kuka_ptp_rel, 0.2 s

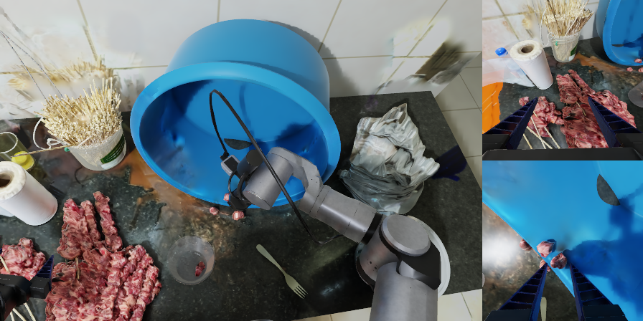R joints -66 -48 62 -84 -65 69 -72, 471 -169 64, 26 11 -96, 54 -84 5, 44. L joints 25 36 27 -142 55 59 98, 343 331 196, 80 -19 -58, -25 -97 -2, 103. Camera 152 -9 959, 43 -17 -89, -15 -98 12

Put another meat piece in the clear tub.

R: PTP_REL {A1 0.08, A2 0.38, A3 0.11, A4 0.68, A5 0.10, A6 -0.32, A7 -0.28}
R: GRIP(45.2)
